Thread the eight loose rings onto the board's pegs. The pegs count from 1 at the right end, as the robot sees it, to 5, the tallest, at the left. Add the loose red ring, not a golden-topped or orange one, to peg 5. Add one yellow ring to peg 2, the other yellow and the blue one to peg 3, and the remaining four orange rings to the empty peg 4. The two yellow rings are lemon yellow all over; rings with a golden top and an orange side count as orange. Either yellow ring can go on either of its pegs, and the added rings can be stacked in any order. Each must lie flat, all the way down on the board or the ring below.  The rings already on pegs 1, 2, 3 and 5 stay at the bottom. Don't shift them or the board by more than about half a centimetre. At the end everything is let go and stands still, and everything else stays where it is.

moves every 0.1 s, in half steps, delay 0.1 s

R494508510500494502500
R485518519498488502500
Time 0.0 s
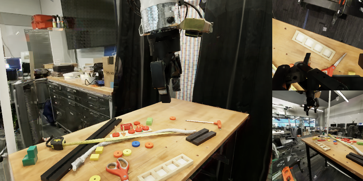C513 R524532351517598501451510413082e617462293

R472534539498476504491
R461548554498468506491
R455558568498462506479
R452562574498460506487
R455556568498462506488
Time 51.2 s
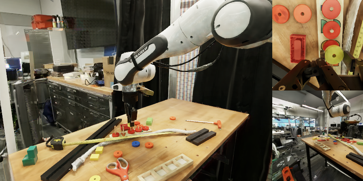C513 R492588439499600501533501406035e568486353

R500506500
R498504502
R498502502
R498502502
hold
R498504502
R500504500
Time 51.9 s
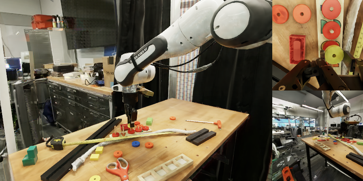C513 R492589439500600501533501406035e568486353

R500504500
hold
hold
R500502500
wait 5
R500498500
R498494498
R496488498
R496484498
R496484498
R496484498
R496484498
R498484500
R498486498
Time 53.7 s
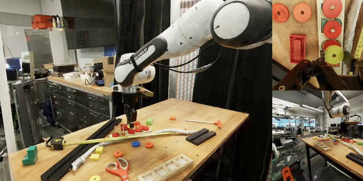C513 R491589439499600502533502406035e568486353

R500490498
R502496496
R504500496
R502502496
hold
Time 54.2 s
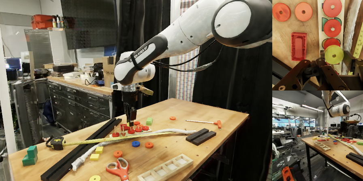C513 R491588439499600502533502406035e568485352

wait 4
R500504500
R502508500
R502512500
R502516500
R502516500
R502516500
R502514502
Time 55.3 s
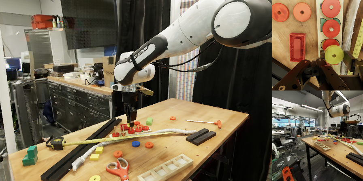C513 R491588438499600501533501406035e568486353

R502512502
R502512502
R502512502
R500512502
R500510504
R500506504
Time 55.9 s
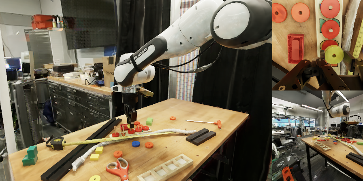C513 R491590438500600500533500406035e568486353

R500506504
R500506504
R500506504
R500506502
R502508502
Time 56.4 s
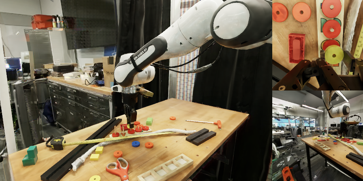C513 R491590438499600501533501406035e568486353

R502508500
R502508500
hold
R500494502
R500490502
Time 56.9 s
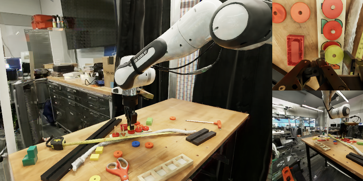C513 R491592438499600501533501406035e568486353

R500490502
R500490502
R500492502
R500494500
R502496498
hold
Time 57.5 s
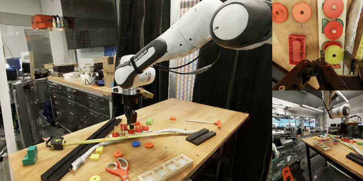C513 R491591439499600502533502406035e568486353

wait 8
R500502500
hold
R500504500
R500506500
R500508502
R500510502
R500512502
R500514502
R502518502
R502520502
R500520504
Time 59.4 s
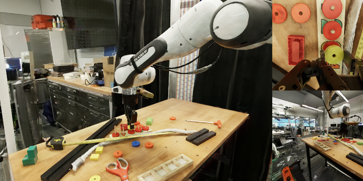C513 R492591438499600501533501406035e568486353

R498518504
R498518506
R498516506
R498516506
R496514506
R496514506
R496514506
R496510508
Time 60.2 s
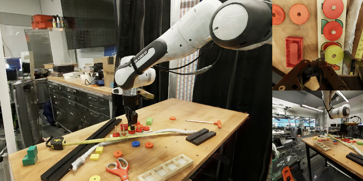C513 R492593438500600501533501406035e568487353

R496506506
R496500506
R498496504
R498496502
R498496502
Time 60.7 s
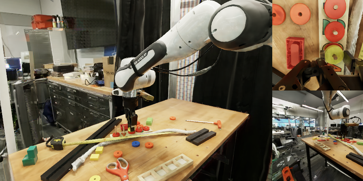C513 R492594439499600501533501406035e567487354

hold
hold
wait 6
R502500498498500500515
R502502498498500500515
R502500498498500500515
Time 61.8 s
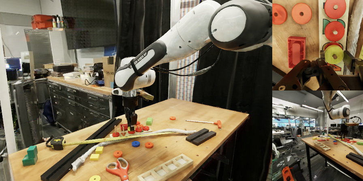C513 R491594439499600502533502406038e567487354

R500500496498500500510
R500480496
R498462496
R502446506498512500500
R507436516498524500500
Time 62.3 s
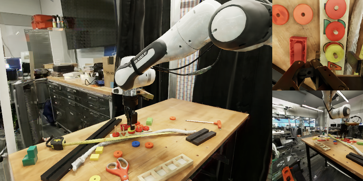C513 R491592440499600502532502405050e568487354

R511442529498540500500
R514454539498550500500
R516472545496556500500
R512484547496558502500
R507496550496560502500
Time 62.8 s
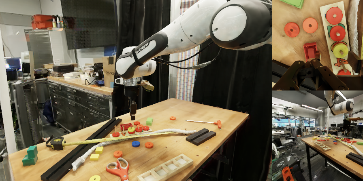C513 R494582446500600503509503400050e568487354

R503504554496560502500
R501508556496560502500
R499512558496560502500
R499514558496558502500
R499516560496556502500
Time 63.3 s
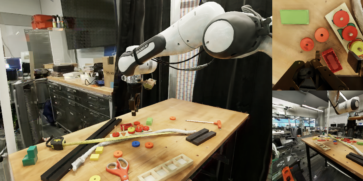C513 R498581456500600502473502404050e567492359

R497522558496552502500
R497526556496548502500
R495536550498540502500
R492542542498530502500
R490542534498524502500
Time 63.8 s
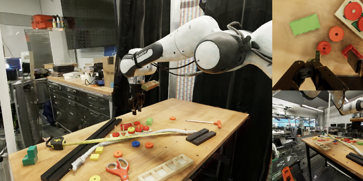C513 R500585466500600501447501415050e565501365

R489540521498516502500
R487534511498510502500
R488528505498506502500
R488522501
R488518501
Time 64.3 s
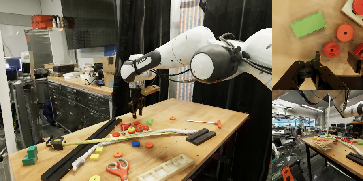C513 R500592469501600500442501419050e564507368

R488518501
R488520503
R488520503
R488516505
R486512505
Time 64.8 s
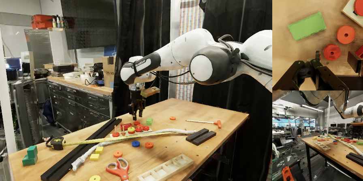C513 R501594469501600499442500419050e564509368

R486508505
R486506505502504504500
R486506505502504504500
R490506505
R494504504
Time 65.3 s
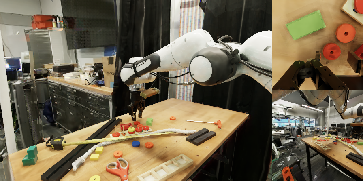C513 R500595469500600500441499419050e563509369

R496502502
hold
hold
hold
hold
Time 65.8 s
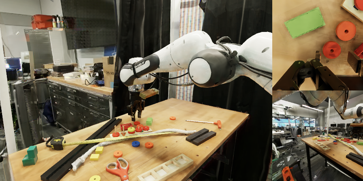C513 R499595470499600500440500420050e563510369

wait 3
R502510498
R502518498
R502520498
R500522500
R500522498
R500516498
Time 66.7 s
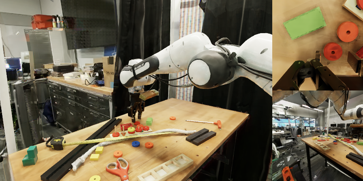C513 R499598470500600500440500420050e563511369

R500514498
R500514498
R500512498
R500512496
R500510496
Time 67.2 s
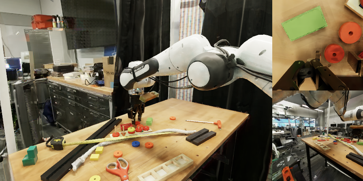C513 R499600470500600500440500420050e562512369

R500508496
R502506496
R502504496
R502504496
R502502496
R502502496
R502502496
R502502496
